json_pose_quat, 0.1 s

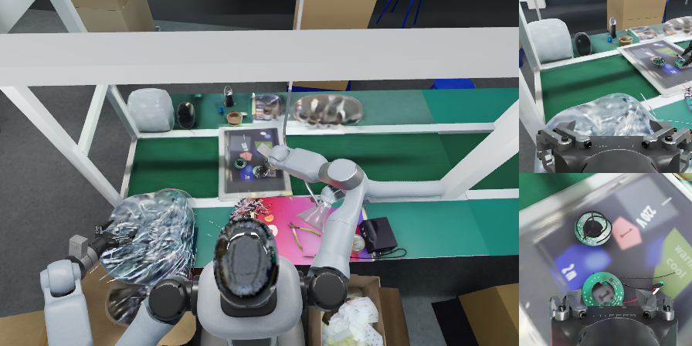R 649 -61 34, 34 26 -91, 79 -60 12, 76. L 293 459 254, 75 -29 -59, -36 -93 0, 103. Camera -135 -13 1352, 50 -3 -86, -4 -100 1
{"right": {"position": [0.649, -0.061, 0.034], "rotation": [0.039, -0.870, -0.443, -0.214], "gripper": 0.076}, "left": {"position": [0.293, 0.459, 0.254], "rotation": [0.082, 0.876, -0.164, 0.446], "gripper": 0.103}}

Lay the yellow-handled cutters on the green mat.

{"right": {"position": [0.647, -0.062, 0.034], "rotation": [0.038, -0.870, -0.443, -0.213], "gripper": 0.073}}
